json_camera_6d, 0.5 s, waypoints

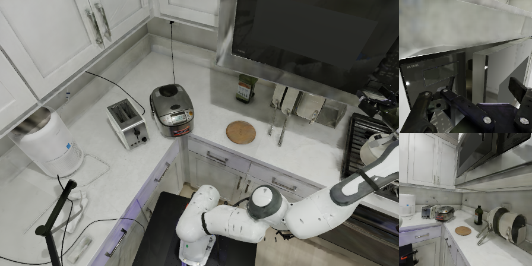R 577 -148 825, -28 -76 59, -96 20 -20, 87. Camera 1194, 0 -62 -78
{"arm": {"position": [0.577, -0.148, 0.825], "rotation": [-0.032, 0.621, 0.783, -0.960, 0.200, -0.197], "gripper": 0.087}}

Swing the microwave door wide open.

{"arm": {"position": [0.525, -0.175, 0.848], "rotation": [-0.005, 0.620, 0.784, -0.962, 0.211, -0.173], "gripper": 0.087}}
